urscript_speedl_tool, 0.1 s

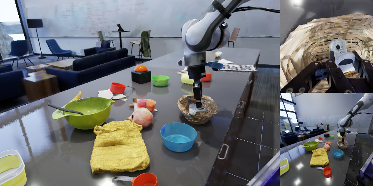R 246 342 707, 11 97 -22, -35 -17 -92, 32. Camera 399, -1 37 93, 100 4 0

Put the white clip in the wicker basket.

speedl(in_tool([-0.005, -0.003, 0.019, 0.00, 0.00, 0.00]), a=5)
rq_move(255)
